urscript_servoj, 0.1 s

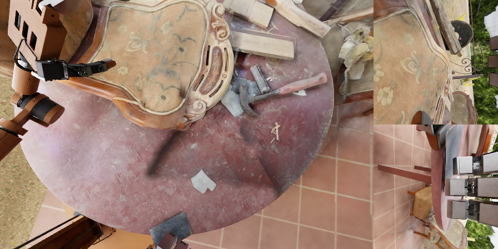R joints 78 -79 -101 -63 -20 -85 11, 261 -126 11, 44 29 -85, -89 20 -40, 28, tips -133 -56 128, -135 -94 121, -104 -115 123, -82 -141 111. L joints -54 -107 -121 114 -157 -63 -27, 402 435 190, 55 4 -83, 53 75 39, 121, tips -132 38 143, -216 178 107, -191 209 105, -161 233 94. Camera 433 63 565, 11 18 -98, 87 -50 1
servoj([1.3544, -1.3859, -1.7704, -1.1017, -0.3552, -1.4804, 0.1998]) # right
rq_move(192) # right
set_thumb([-0.133, -0.056, 0.128]) # right
set_index([-0.135, -0.094, 0.121]) # right
set_middle([-0.104, -0.115, 0.123]) # right
set_ring([-0.082, -0.141, 0.111]) # right
servoj([-0.9470, -1.8696, -2.1054, 1.9826, -2.7402, -1.0963, -0.4783]) # left
rq_move(0) # left
set_thumb([-0.132, 0.038, 0.143]) # left
set_index([-0.216, 0.178, 0.107]) # left
set_middle([-0.191, 0.209, 0.105]) # left
set_ring([-0.161, 0.233, 0.094]) # left

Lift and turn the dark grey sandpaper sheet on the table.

servoj([1.3524, -1.3857, -1.7714, -1.0986, -0.3554, -1.4798, 0.2008]) # right
rq_move(199) # right
set_thumb([-0.132, -0.056, 0.129]) # right
set_index([-0.134, -0.093, 0.120]) # right
set_middle([-0.102, -0.113, 0.121]) # right
set_ring([-0.081, -0.140, 0.110]) # right
set_thumb([-0.131, 0.037, 0.143]) # left
set_index([-0.216, 0.177, 0.107]) # left
set_middle([-0.191, 0.208, 0.106]) # left
set_ring([-0.160, 0.232, 0.094]) # left
